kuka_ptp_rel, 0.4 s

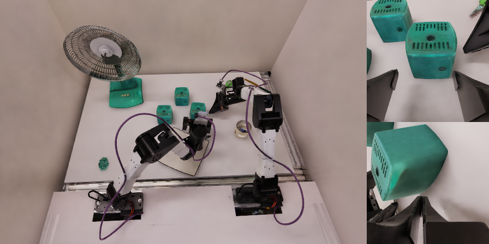R joints 2 136 98 -34 -56 -7, 456 -148 40, 14 84 -52, 40 -53 -75, 0. L joints -57 133 64 60 -51 -4, 389 -58 60, 99 -10 -9, -11 -99 -5, 82. Camera -210 42 964, 55 -3 -84, -5 -100 0

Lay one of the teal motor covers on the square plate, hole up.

R: PTP_REL {A1 -0.03, A2 0.21, A3 0.11, A4 -0.23, A5 -0.19, A6 -0.03}
L: PTP_REL {A1 -0.05, A2 0.25, A3 0.31, A4 0.02, A5 -0.33, A6 0.31}
